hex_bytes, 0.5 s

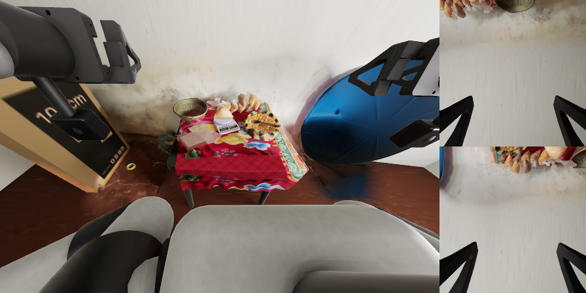R 309 74 262, -2 39 92, -100 -1 -2, 89. L -192 53 255, -2 33 95, -100 -1 -2, 89. Base. Camera 574, 1 72 70, 100 -1 0

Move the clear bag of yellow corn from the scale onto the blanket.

80080080080080080003D80080080080080080002693580C7F7
